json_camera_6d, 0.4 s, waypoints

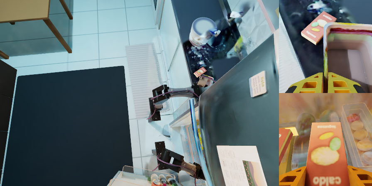R 542 549 1115, 84 12 53, 3 96 -28, 41. L 472 -74 1216, 36 -47 81, 93 29 -24, 2. Camera 1248, 0 -31 -95
{"right": {"position": [0.542, 0.549, 1.115], "rotation": [0.539, -0.253, -0.803, 0.035, 0.960, -0.279], "gripper": 0.041}, "left": {"position": [0.472, -0.074, 1.216], "rotation": [0.122, -0.831, -0.542, 0.926, 0.291, -0.239], "gripper": 0.002}}

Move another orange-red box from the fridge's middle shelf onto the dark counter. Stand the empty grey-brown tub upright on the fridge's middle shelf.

{"right": {"position": [0.548, 0.546, 1.099], "rotation": [0.493, -0.282, -0.823, 0.044, 0.953, -0.300], "gripper": 0.031}, "left": {"position": [0.471, -0.074, 1.216], "rotation": [0.128, -0.831, -0.541, 0.927, 0.294, -0.233], "gripper": 0.000}}
